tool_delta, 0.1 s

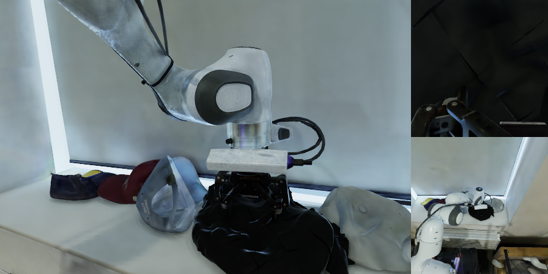R 80 297 516, 0 100 0, -95 0 32, 88. Camera 340, -1 21 98, 100 6 0

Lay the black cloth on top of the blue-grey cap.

R500500500500500500460
